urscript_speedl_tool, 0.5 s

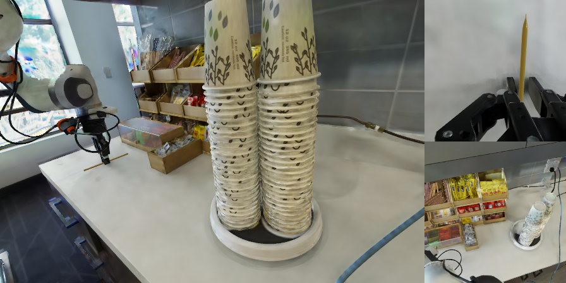R -454 328 715, 0 100 -2, -68 1 73, 22. Camera 341, -4 38 92, 99 11 0

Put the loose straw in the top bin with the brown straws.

speedl(in_tool([-0.001, 0.000, -0.001, 0.00, 0.01, 0.01]), a=5)
rq_move(238)
